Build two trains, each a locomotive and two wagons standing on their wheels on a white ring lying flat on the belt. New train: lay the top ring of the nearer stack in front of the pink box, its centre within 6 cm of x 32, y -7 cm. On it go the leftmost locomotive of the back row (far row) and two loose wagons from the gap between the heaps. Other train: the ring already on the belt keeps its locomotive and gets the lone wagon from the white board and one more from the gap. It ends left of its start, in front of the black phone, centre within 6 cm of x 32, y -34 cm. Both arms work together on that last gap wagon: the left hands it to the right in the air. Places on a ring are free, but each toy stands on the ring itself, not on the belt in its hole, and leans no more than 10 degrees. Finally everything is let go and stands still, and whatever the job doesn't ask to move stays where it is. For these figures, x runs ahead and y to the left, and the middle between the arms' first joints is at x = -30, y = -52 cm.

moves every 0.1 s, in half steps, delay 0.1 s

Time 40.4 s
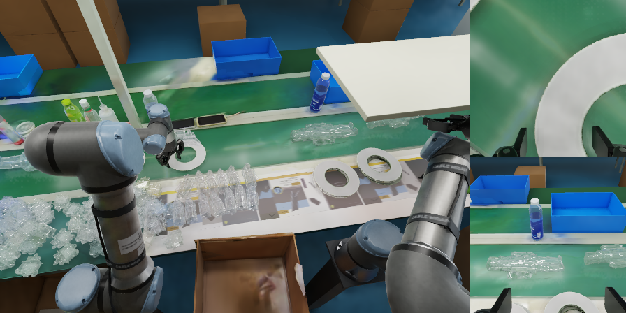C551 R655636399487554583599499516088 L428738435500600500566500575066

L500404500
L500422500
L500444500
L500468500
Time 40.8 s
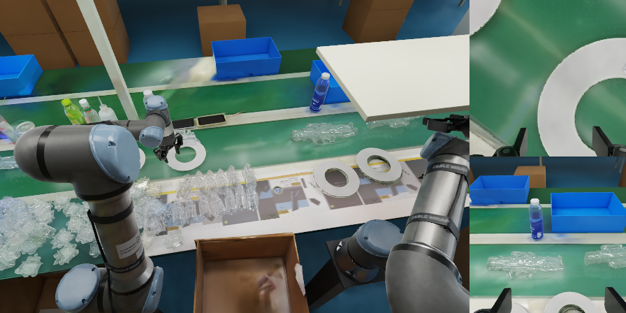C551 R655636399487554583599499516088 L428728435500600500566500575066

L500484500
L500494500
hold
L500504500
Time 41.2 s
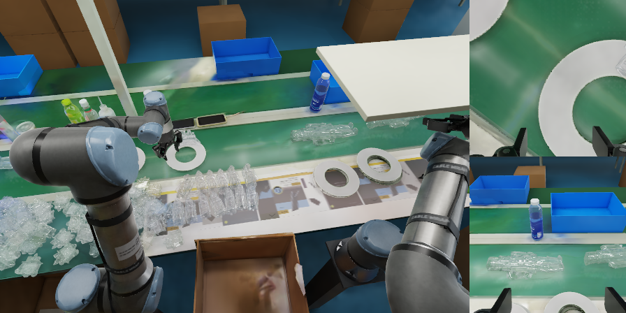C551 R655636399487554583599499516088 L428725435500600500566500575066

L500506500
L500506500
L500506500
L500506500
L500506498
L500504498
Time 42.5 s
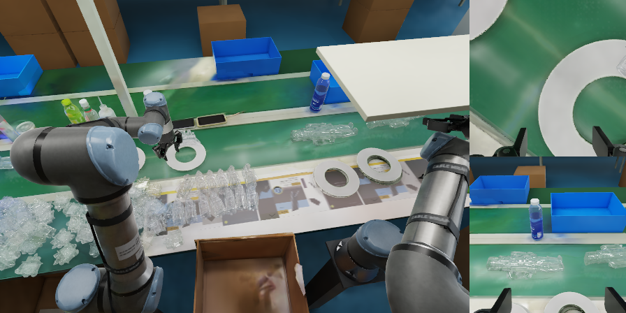C551 R655636399487554583599499516088 L428726435500600500566500575066

L528466437502534500500
L540456409502550500500
L548448382500564500500
L554444356500576500500
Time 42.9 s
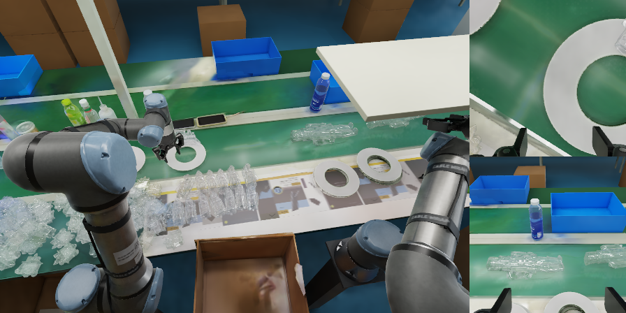C551 R655636399487554583599499516088 L431722427500600500577500564066

L557444335500586500500
L556448316500594500500
L554454300500600500500
L550464289500606500500
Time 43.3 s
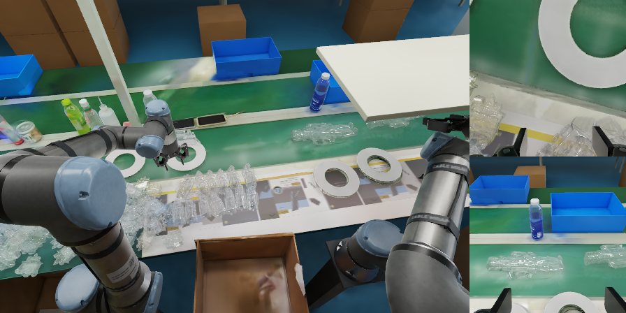C551 R655636399487554583599499516088 L438716407500600500594500533066

L545474282500608500500
L537486279500610500500
L530498284500608500500
L521508291500604500500
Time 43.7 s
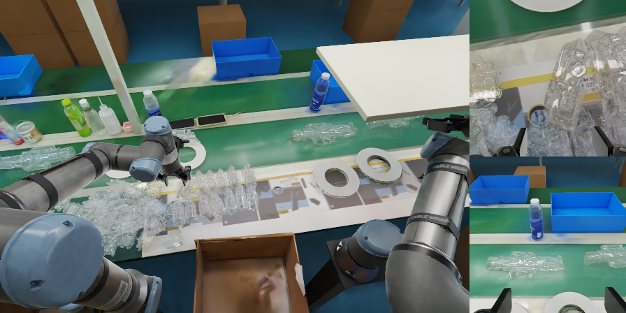C551 R655636399487554583599499516088 L443713381500600500599500488066

L515518304500600500500
L508524321500592500500
L504528341500582500500
L500530365500570500500
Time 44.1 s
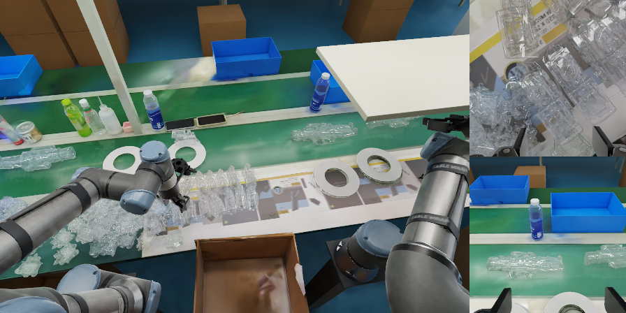C551 R655636399487554583599499516088 L445715358500600500587500450066

L498526393500558500500
L497522423500542500500
L499514451500528500500
L500508472500516500500
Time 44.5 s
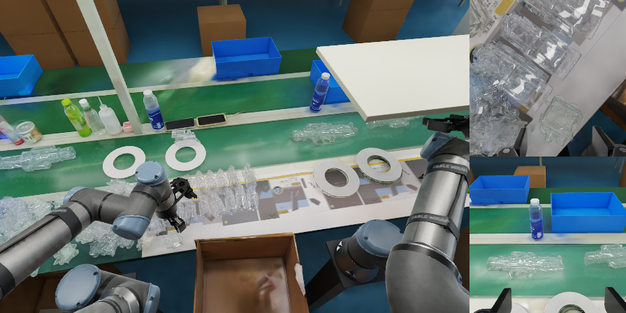C551 R655636399487554583599499516088 L445718345500600500573500432066

L500504486500508500500
L501502492
hold
hold
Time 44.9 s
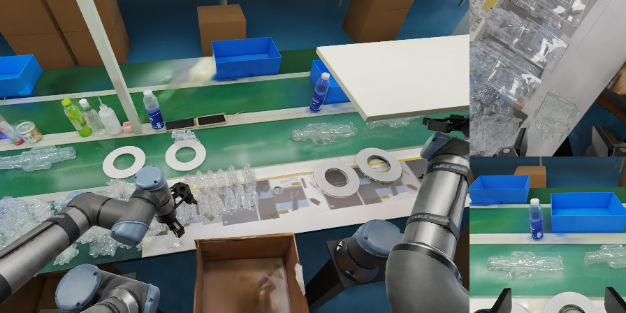C551 R655636399487554583599499516088 L445718344500600500571500429066

L500524500
L500566502
L500588502
L500578500
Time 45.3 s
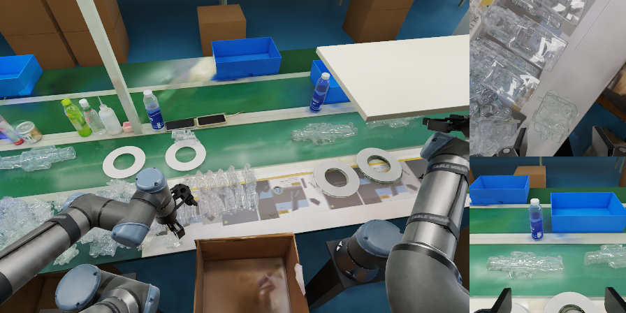C551 R655636399487554583599499516088 L445722344500600500571500429066

L498556500
L498532500
L500516500
L500506502
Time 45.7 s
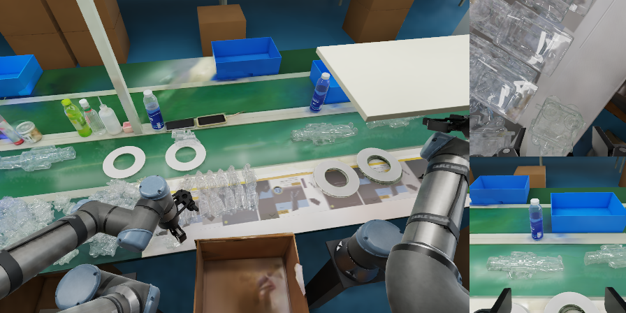C551 R655636399487554583599499516088 L445729343500600500571500429066

hold
hold
hold
hold
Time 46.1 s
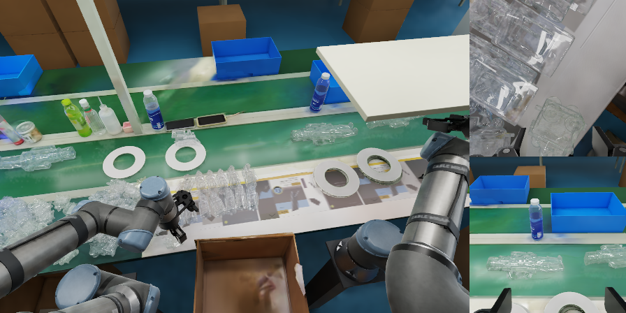C551 R655636399487554583599499516088 L445729344500600500571500429066

hold
L500502500500500500509
L500502500500500500509
L500504500500500500509
L500506498500500500509
L500508498
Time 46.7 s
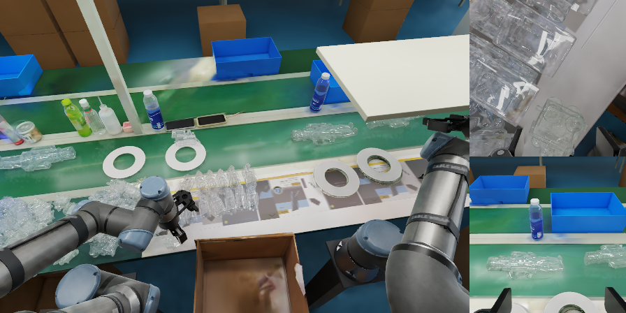C551 R655636399487554583599499516088 L445730344500600500571500429075

L500510498
L500510498
L500510498
L501510496
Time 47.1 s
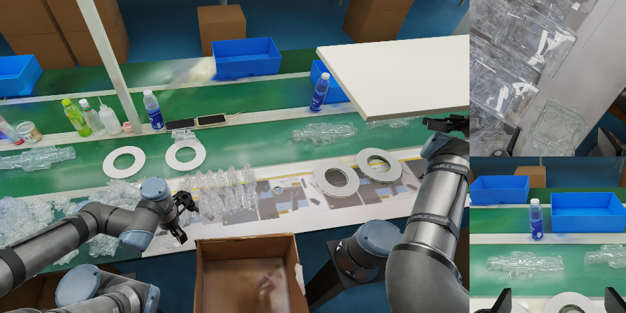C551 R655636399487554583599499516088 L445731344500600500571500429075

L501508496
L501508496
L501508496
L501510496
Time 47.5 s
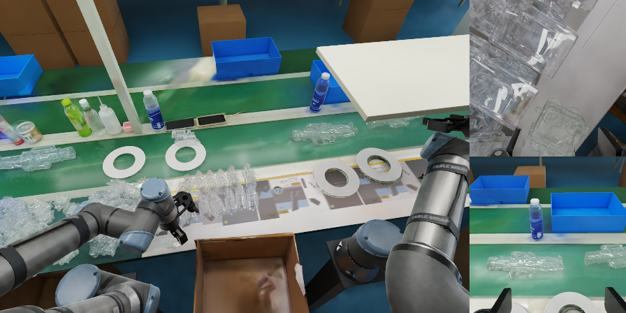C551 R655636399487554583599499516088 L445732343500600500571500429075

L500508498
L500508498
L500508498
L500508498
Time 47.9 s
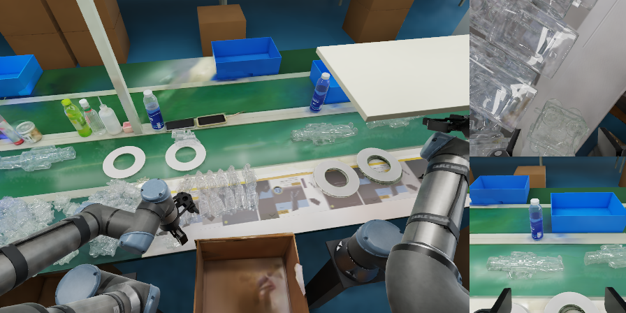C551 R655636399487554583599499516088 L445733343500600500571500429075

L500510498
L500510498
L500510498
L500510498
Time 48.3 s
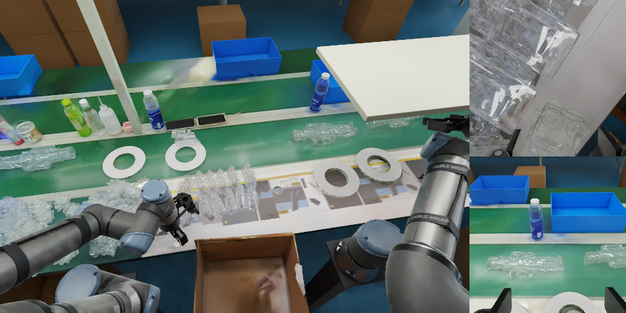C551 R655636399487554583599499516088 L445734343500600500571500429075

L500508498
L500508498
L500508498
L500510498
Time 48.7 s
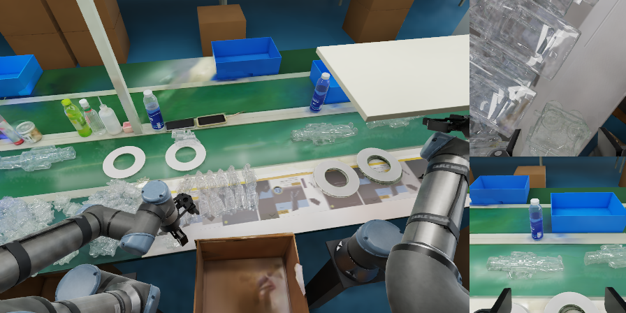C551 R655636399487554583599499516088 L445734343500600500571500429075

L500510498
L500510498
L500508498
L500508498
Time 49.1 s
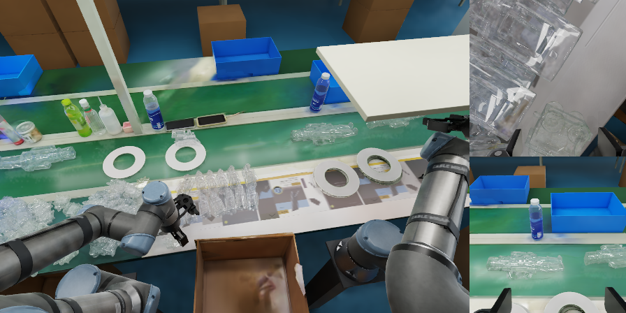C551 R655636399487554583599499516088 L445736343500600500571500429075

L500508498
L500508498
L500508498
L500508498
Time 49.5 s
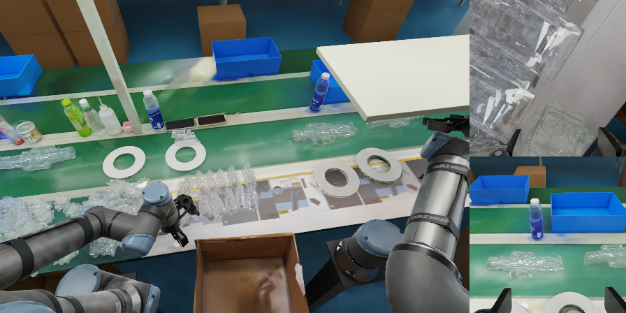C551 R655636399487554583599499516088 L445736343500600500571500429075

L500510498
L500510498
L500510498
L500510498
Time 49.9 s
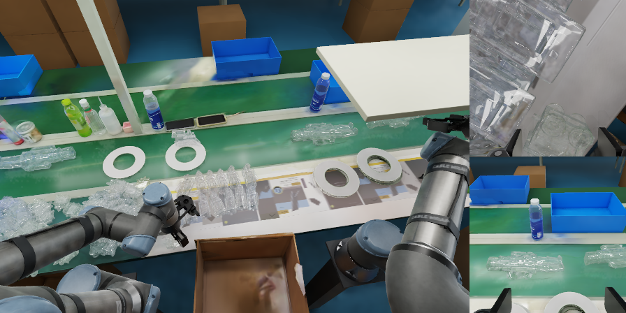C551 R655636399487554583599499516088 L445737343500600500571500429075

L500508498
L500508498
L500508498
L500510498
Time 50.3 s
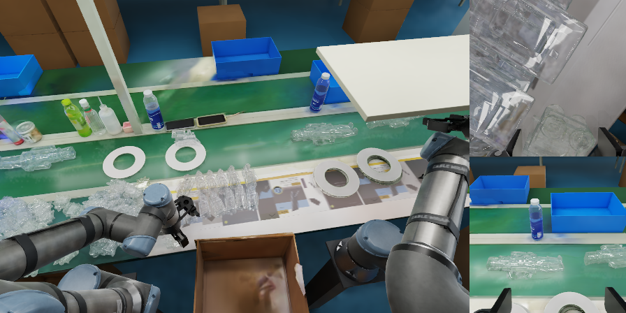C551 R655636399487554583599499516088 L445738343500600500571500429075

L500508498
L500506498
L500504498
hold
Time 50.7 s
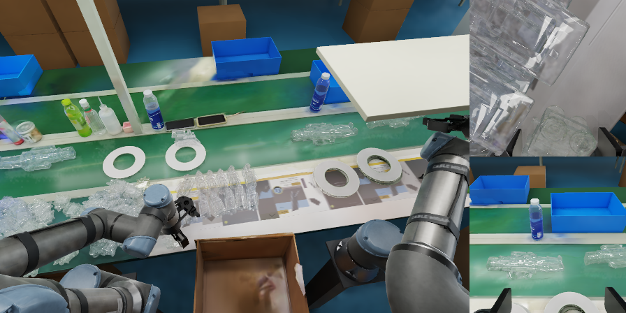C551 R655636399487554583599499516088 L445739343500600500571500429075

hold
hold
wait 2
L500500500500500500460
L500498500500500500460
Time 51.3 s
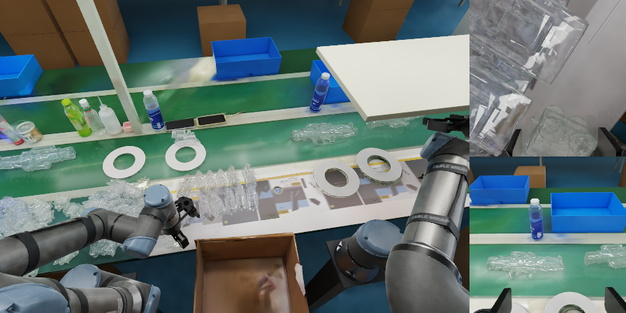C551 R655636399487554583599499516088 L445739343500600500571500429075

L500498502500500500460
hold
L500498500500500500460
L500496502500500500460
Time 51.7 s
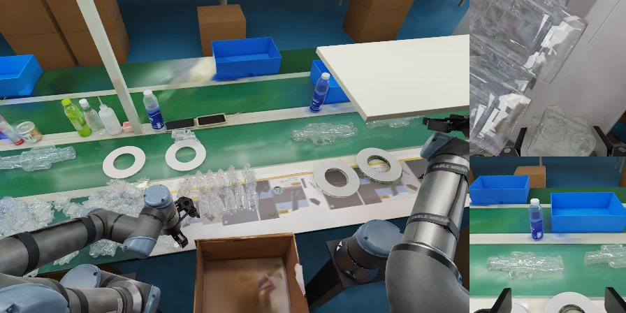C551 R655636399487554583599499516088 L445739343500600499571500429065

L500488502500500500460
L500480502
L500460502
L500442500
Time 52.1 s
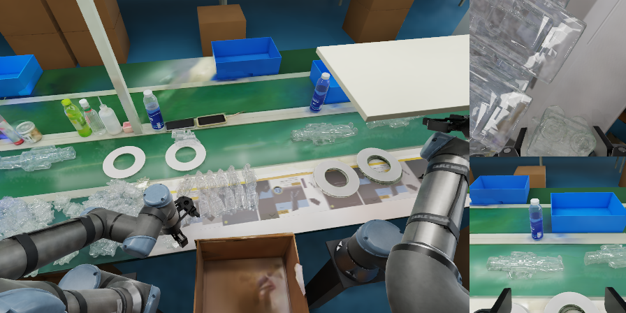C551 R655636399487554583599499516088 L445738343500600499571500429065

L500422500
L500406500
L500394500
L500384500
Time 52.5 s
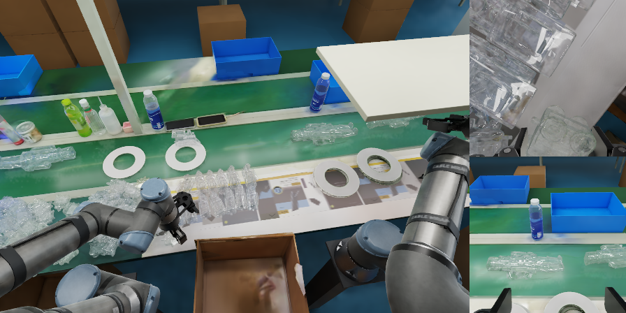C551 R655636399487554583599499516088 L445728343500600499571500429065

L500380500
L500378498
L500406498
L498436498
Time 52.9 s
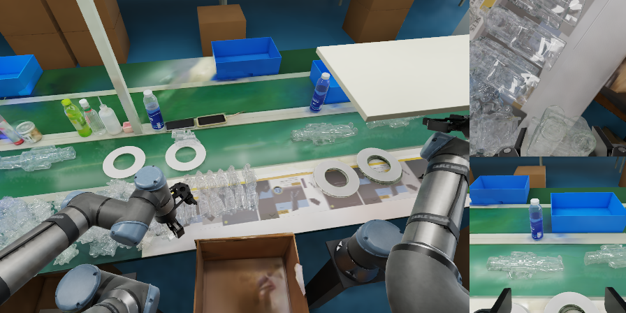C551 R655636399487554583599499516088 L445714343500600499571500429065

L500464498
L500482500
L500492500
hold
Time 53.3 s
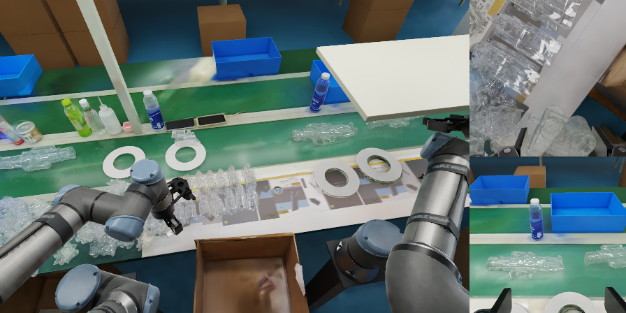C551 R655636399487554583599499516088 L445710343500600499571500429065

hold
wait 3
L499500504502502500490
L500500516504508503490
L501498535509516505490
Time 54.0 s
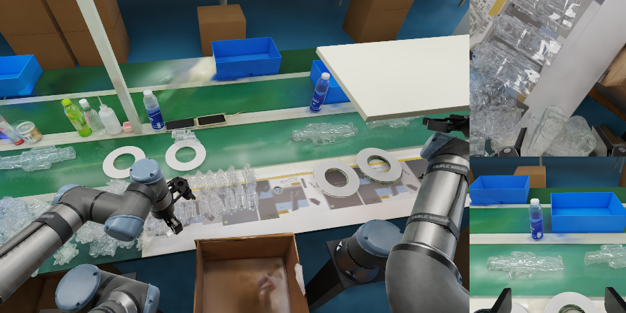C551 R655636399487554583599499516088 L445709343500600500570500429065

L502494557515528508490
L506490582521540511490
L508486606524550516490
L513484627529560521490
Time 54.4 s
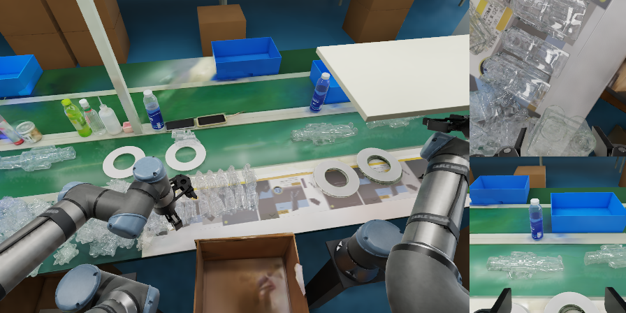C551 R655636399487554583599499516088 L445709351497600506561507421065

L519480646533570525490
L526478662536576530490
L535476673539582534490
L544474680540586540490
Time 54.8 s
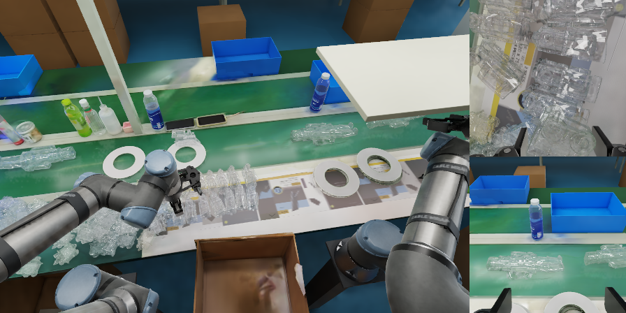C551 R655636399487554583599499516088 L447706368491597522534524409065

L551474684542586545490
L560474683543586551490
L567474678542584555490
L572476668542582559490
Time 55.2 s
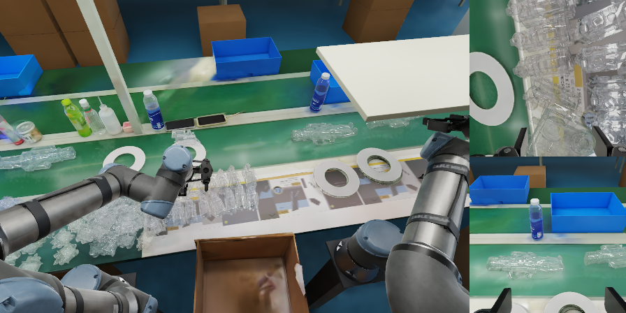C551 R655636399487554583599499516088 L453703391485589543494543410065

L576478655541578561490
L578482641541572563490
L578486625539566564490
L575490606537558564490
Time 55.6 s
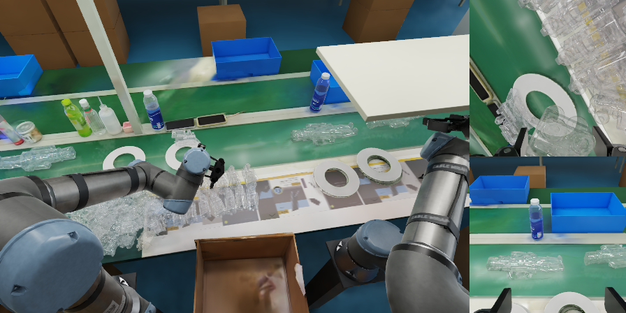C551 R655636399487554583599499516088 L462700409481575563455551427065

L572494588533552562490
L566498571532544559490
L560502556528538555490
L552506542525532550490
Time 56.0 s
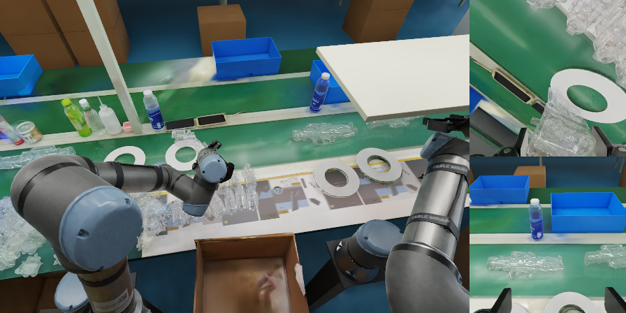C551 R655636399487554583599499516088 L471700420479560577429545446065

L546508529522526546490
L537510520518520539490
L528510512514514530490
L521508507511510522490
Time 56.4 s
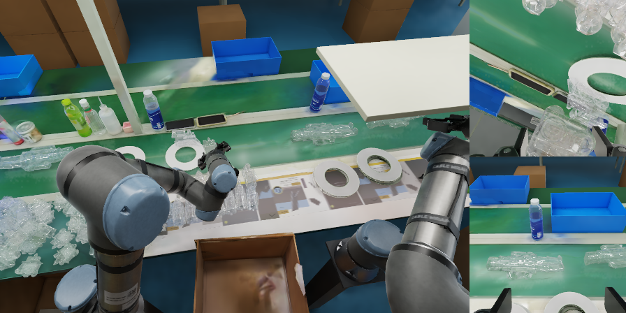C551 R655636399487554583599499516088 L476700424478549584417535458065

L514506504506506513490
L508504501505504509490
L504502501
hold
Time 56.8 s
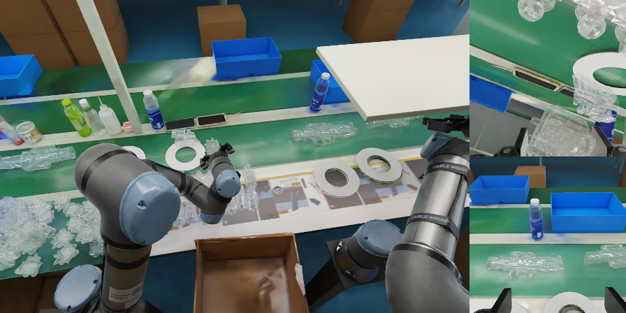C551 R655636399487554583599499516088 L477701424477545586414532461065

hold
hold
R502502500
R506510501495502505500
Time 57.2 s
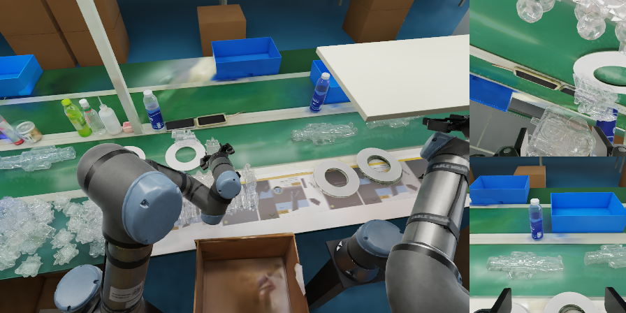C551 R655636399487554583599499516088 L478701424477544587413531461065

R512522500490504511500
R518536499481506517500
R525550498474508526500
R531564495466510535500
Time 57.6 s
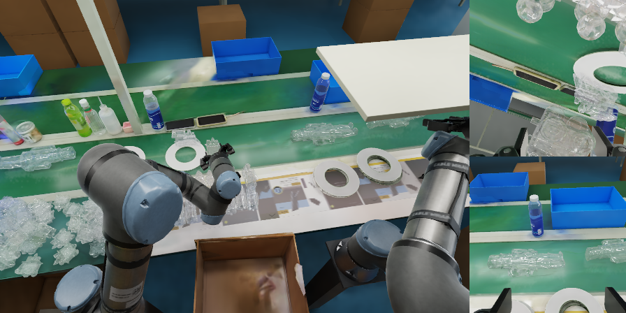C551 R657639399486557581599505514088 L478701424477544587413531461065

R536576489461514543500
R541586482456516552500
R542592474451520559500
R542598466448522567500
